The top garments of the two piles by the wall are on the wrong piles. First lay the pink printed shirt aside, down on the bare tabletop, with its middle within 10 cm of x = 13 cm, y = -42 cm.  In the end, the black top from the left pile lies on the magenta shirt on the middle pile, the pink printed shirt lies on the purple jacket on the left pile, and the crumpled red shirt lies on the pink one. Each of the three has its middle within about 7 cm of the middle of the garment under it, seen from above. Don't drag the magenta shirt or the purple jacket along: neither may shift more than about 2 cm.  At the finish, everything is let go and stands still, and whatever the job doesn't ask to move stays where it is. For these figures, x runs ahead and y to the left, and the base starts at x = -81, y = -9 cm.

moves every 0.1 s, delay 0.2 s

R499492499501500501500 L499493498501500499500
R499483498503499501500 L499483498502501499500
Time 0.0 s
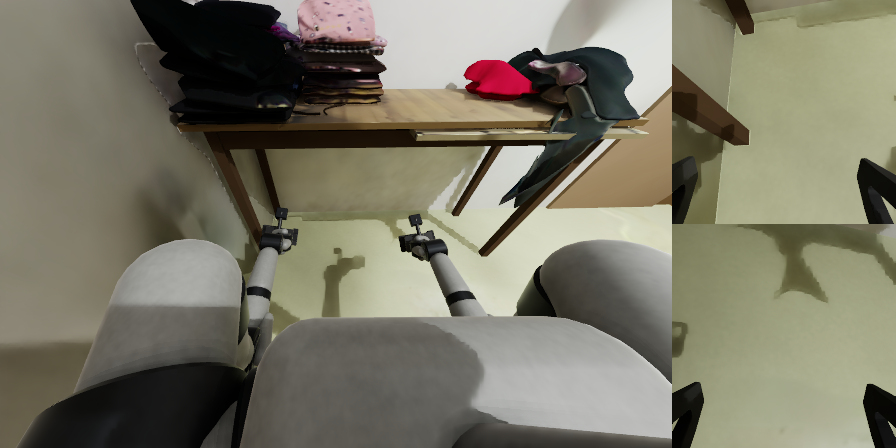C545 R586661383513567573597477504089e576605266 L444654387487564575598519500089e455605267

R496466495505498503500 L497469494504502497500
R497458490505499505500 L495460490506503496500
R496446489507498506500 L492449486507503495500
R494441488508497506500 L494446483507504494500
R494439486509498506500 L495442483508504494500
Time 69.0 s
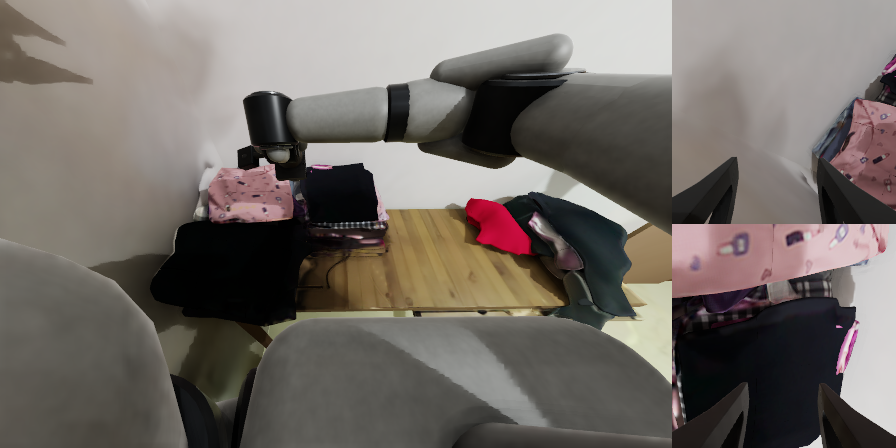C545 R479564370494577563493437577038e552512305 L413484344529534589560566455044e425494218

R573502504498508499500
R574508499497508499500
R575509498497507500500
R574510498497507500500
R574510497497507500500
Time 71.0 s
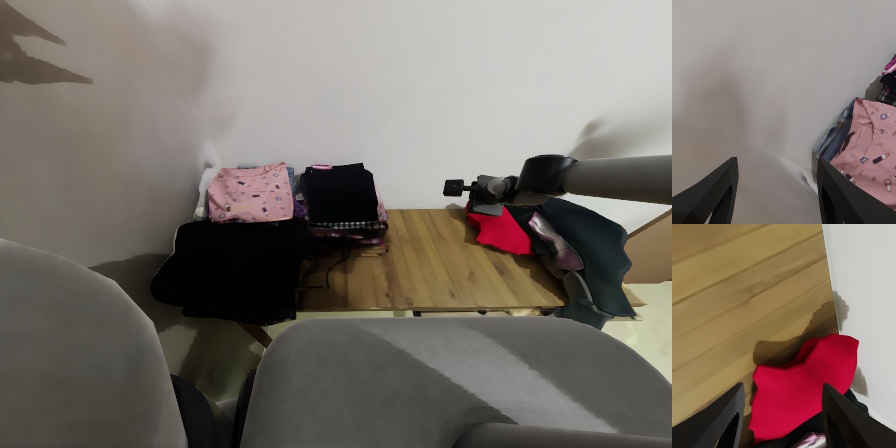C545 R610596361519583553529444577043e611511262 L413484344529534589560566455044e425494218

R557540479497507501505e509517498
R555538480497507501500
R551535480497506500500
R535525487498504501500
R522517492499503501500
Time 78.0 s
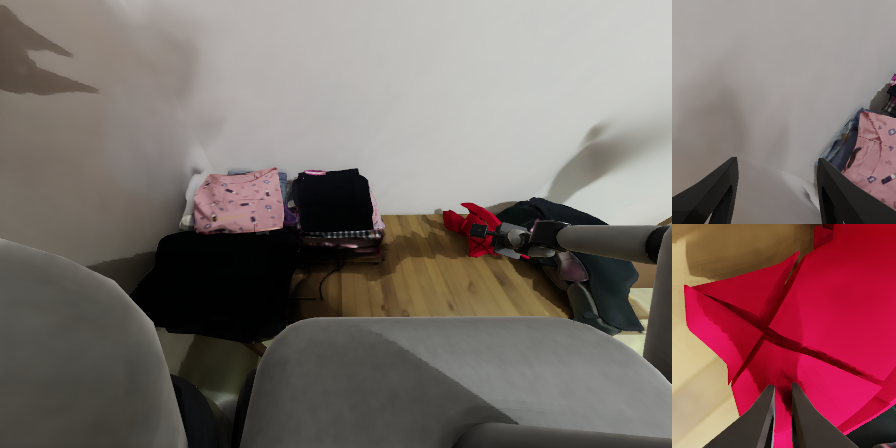C546 R637631356525580554533441573009e613532268 L411488341528534590560566456044e424498215

R484429509515493494491
R482425510514493494491
R482426509513493494491
R483426509513493495491
R483426507513493496491
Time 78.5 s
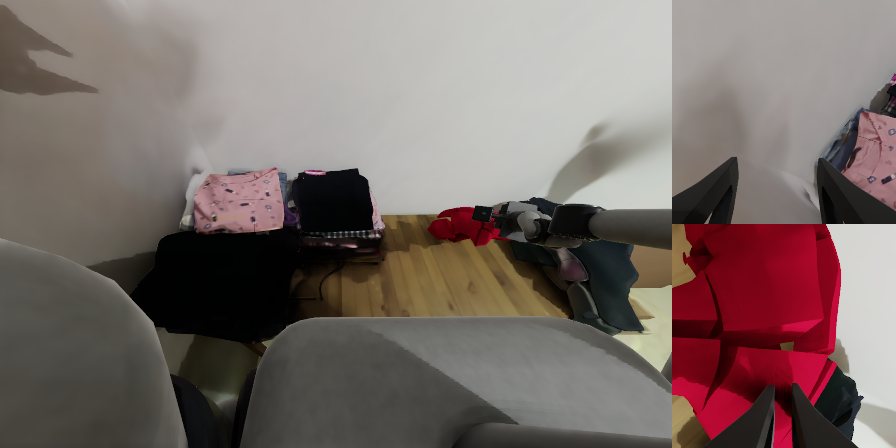C546 R624603358521567571520426564009e613518256 L411488341528534590560566456044e424498215

R483425506513494496491
R481426506512494497491
R480426506511494498491
R481426505511494498491
R481423507512494497491
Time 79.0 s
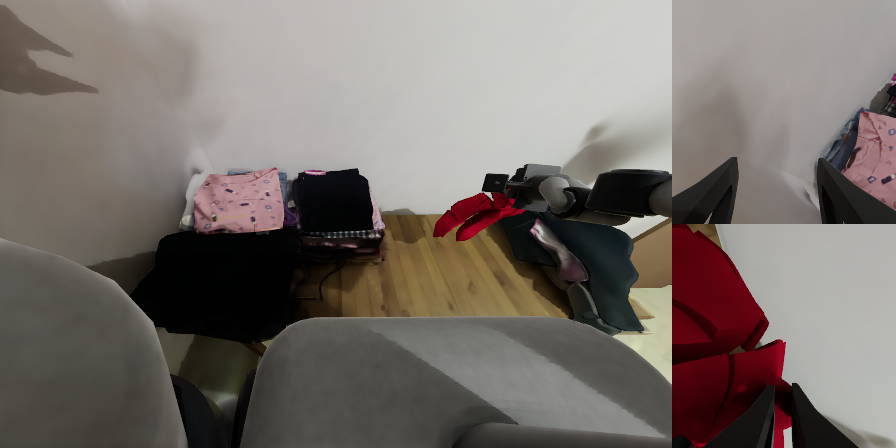C546 R614573359514555582511416554009e611509242 L411488341528534590560566456044e424498215

R479422506512494497491
R480430505510494498491
R482436504510495498491
R488451502508497499491
R491464501506498499491
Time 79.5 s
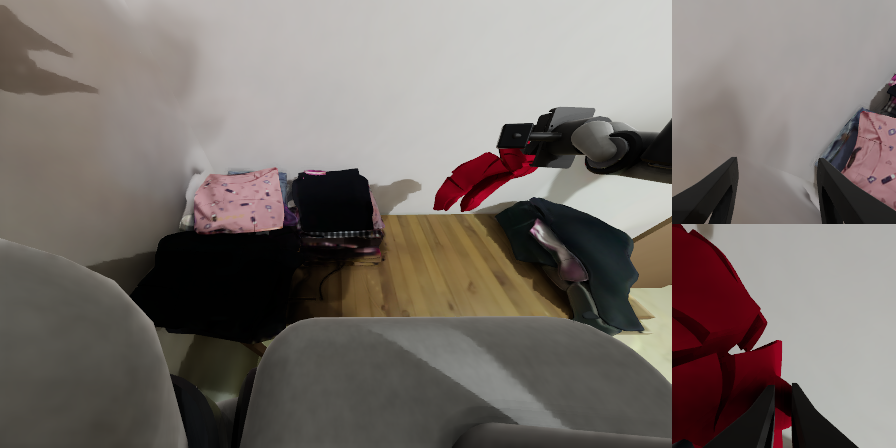C546 R604543362507542590503409542009e609505233 L411488341528534590560566456044e424498215

R497478501504499499491
R499485501503499500491
R499488500
R500488500
R501488500503500499491
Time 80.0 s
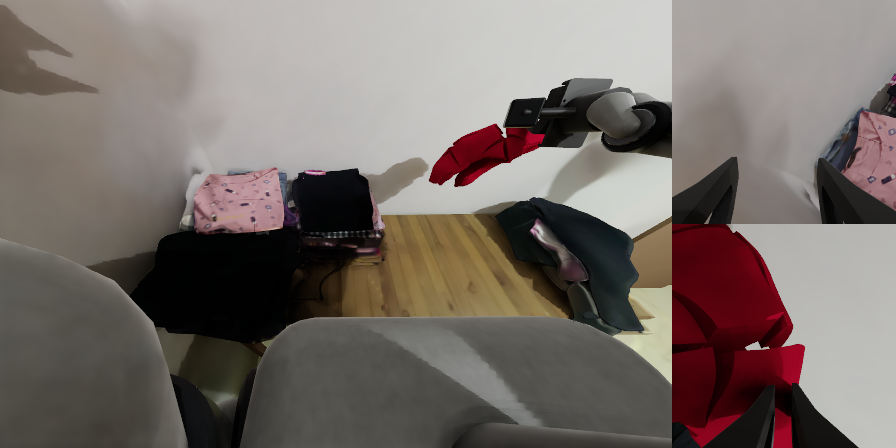C546 R601537362505540591503408540009e608504232 L411488341528534590560566456044e424498215

R501487501503500499491
R501490500
R500494500
R500497500
R499498500
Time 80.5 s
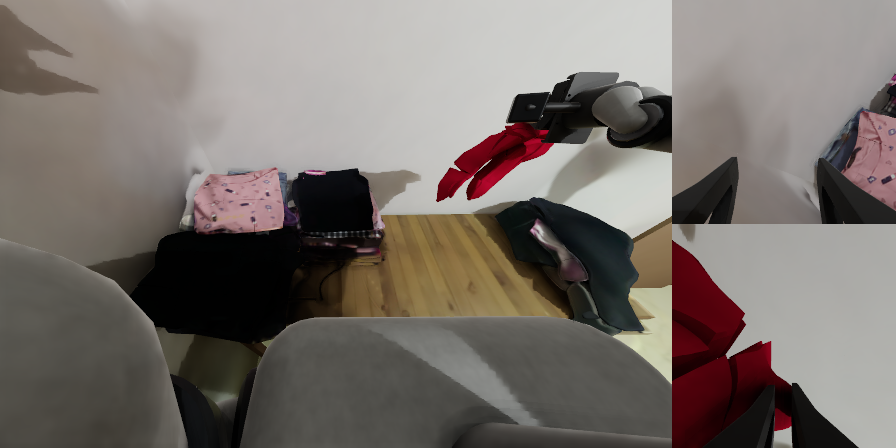C546 R602534362505538592502408538009e608504231 L411488341528534590560566456044e424498215

hold
hold
hold
hold
hold
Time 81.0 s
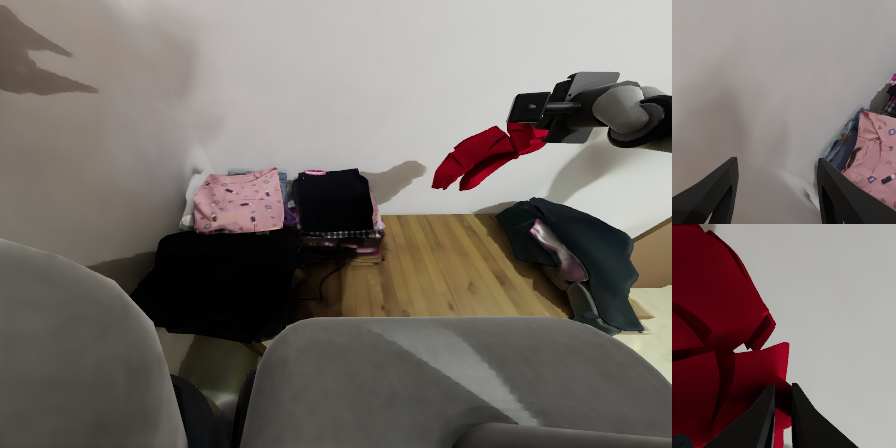C546 R601534362505538592502408538009e608504231 L411488341528534590560566456044e424498215

hold
hold
hold
hold
hold
